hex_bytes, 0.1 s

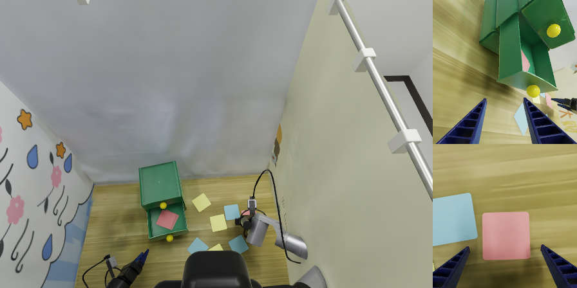R 177 1327 314, 0 91 42, 100 0 0, 97. L -317 1243 144, 32 44 84, 64 -76 15, 52. Camera 1368, 0 87 49, 100 0 0

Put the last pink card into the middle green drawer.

8048028048008008000FC8008008008008008007EB
